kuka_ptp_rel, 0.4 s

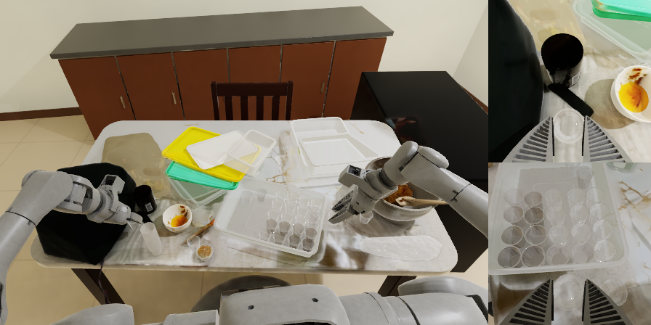R joints -66 -75 -19 -112 24 -52 63, 486 -296 85, 22 38 -90, 87 -49 0, 42. L joints 53 75 28 -102 -88 71 11, 551 383 75, 42 -12 -90, -26 -97 0, 42. Camera -112 41 914, 73 -5 -68, -9 -100 -3

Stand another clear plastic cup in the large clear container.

R: PTP_REL {A1 1.71, A2 -1.01, A3 0.92, A4 -1.23, A5 0.39, A6 -1.94, A7 2.03}
R: GRIP(40.5)
L: PTP_REL {A1 -2.12, A2 -0.16, A3 -0.50, A4 -0.44, A5 -3.78, A6 2.38, A7 3.29}
L: GRIP(40.7)
